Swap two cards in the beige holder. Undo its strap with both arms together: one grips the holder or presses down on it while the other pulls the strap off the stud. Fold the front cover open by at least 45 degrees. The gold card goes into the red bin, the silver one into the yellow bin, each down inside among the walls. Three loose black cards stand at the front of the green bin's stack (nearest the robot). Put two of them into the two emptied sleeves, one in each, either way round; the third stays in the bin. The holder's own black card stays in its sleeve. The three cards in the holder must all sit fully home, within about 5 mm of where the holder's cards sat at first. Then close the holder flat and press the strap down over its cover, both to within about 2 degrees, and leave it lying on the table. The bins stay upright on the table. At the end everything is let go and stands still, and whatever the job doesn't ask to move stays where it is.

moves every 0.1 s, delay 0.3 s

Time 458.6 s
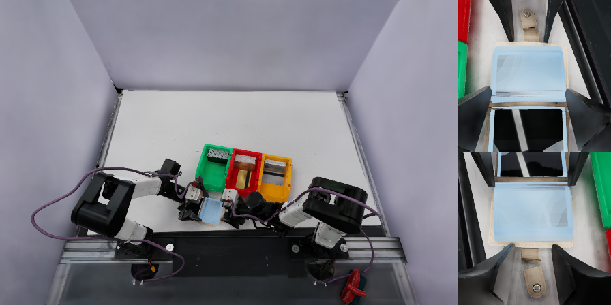C559 R494735324415547522525501597043 L478732326587545479477500403089

R482487506504500508500
R483489505504500508500 L501501500
R484490505504500507500 L501502500500501500500
R485491505504500507500 L502502499
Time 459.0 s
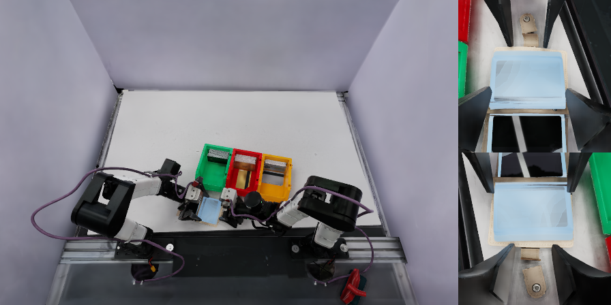C559 R492736324414545522525501597043 L478732326587545479477500403089

R487492504503500505500 L502503499500503500500
R488492503503500505500 L502503499
R489493503503500504500 L502503499
R489492503503500504500 L503500501
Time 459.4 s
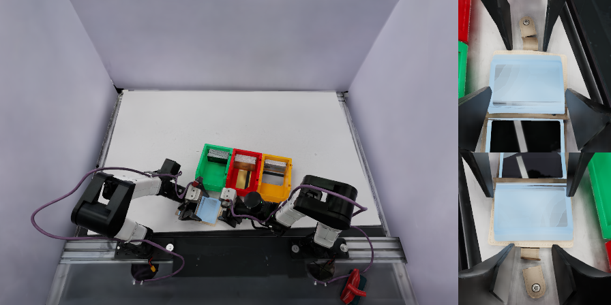C559 R491735325412543522525501597043 L478732326587545479477500403089

R489492503503500504500 L503500501
R489492503503500504500 L503500501
R489493503503500504500 L502500501
R490493503503500504500
